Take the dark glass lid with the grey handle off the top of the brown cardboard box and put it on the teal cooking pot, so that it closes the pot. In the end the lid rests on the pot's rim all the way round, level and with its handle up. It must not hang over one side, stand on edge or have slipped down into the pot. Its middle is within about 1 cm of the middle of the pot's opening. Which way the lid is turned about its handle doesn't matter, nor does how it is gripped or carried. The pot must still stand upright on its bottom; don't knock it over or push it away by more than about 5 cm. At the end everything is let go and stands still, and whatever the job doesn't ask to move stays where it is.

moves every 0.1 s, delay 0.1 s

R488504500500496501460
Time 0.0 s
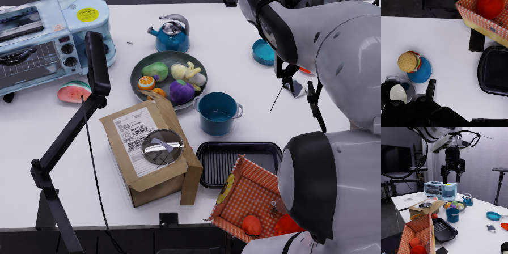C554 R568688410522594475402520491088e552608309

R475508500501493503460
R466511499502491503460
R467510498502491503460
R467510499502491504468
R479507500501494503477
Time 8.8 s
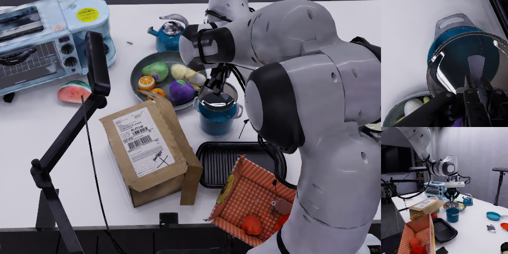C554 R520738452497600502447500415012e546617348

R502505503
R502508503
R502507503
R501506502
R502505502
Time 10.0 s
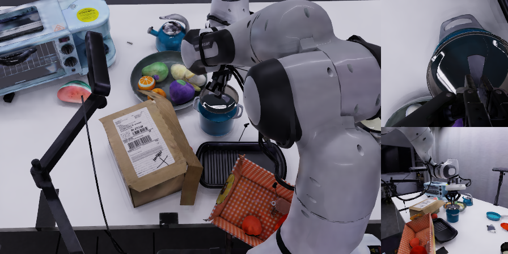C554 R521742453497600502447500415012e546618351

R498514502
R499511501
R500507500
R500508500
R500508501
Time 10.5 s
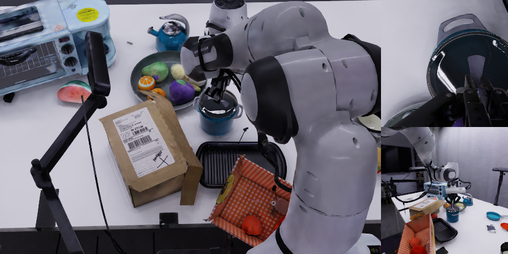C554 R520748453497600502448500415012e546620354

R500507501
R500507500
R500507500
R500505500
R500502501
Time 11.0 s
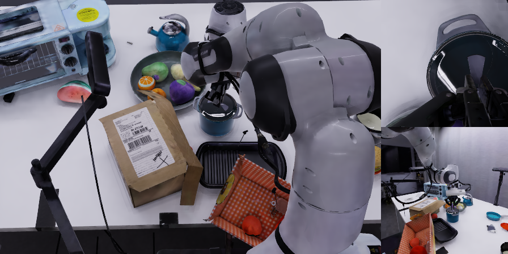C554 R520752454497600502448500415012e546621356

hold
hold
hold
R500501500500500500533
R500501500500500500533
R500500500500500500532
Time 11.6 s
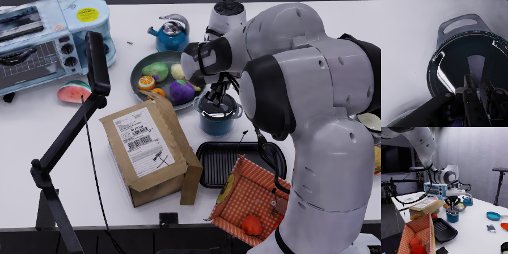C554 R520752454497600502447500415017e546621356

R500499500500500500522
R500489500500500500514
R500480499500500500505
R501464498500500500540
R501457496499500501540
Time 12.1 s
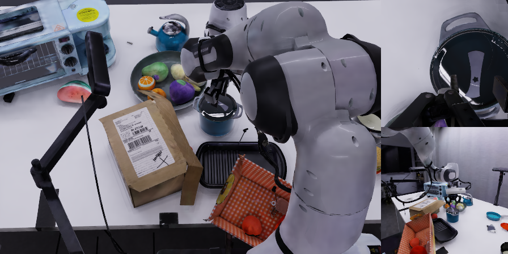C554 R520746454498600503448501415046e546620353

R501462497499500501540
R501471498499500500532
R500489499500500500524
R499497499500500500515
R500501498500500500506
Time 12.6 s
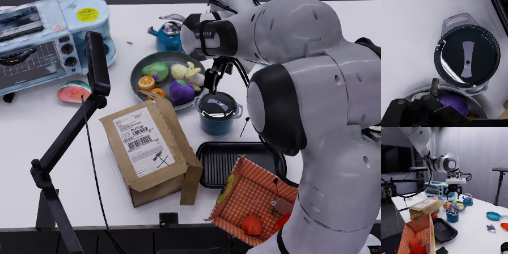C554 R521732454497600502447501415082e547616346

hold
hold
hold
hold
hold
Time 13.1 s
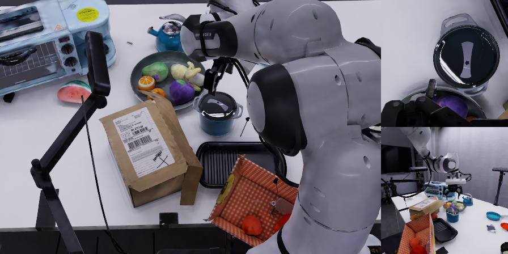C554 R521732453497600502447501415088e547616346

hold
hold
hold
hold
hold
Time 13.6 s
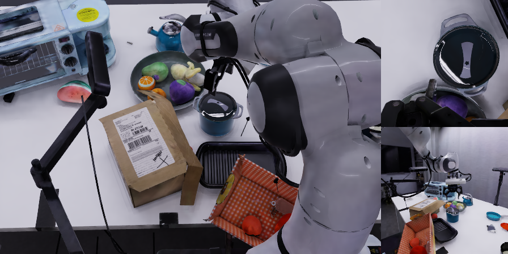C554 R521732453497600502447501415088e547616346

hold
hold
hold
hold
hold
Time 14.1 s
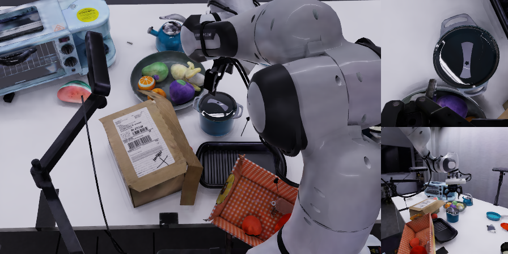C554 R521732453497600502447501415088e547616346

done
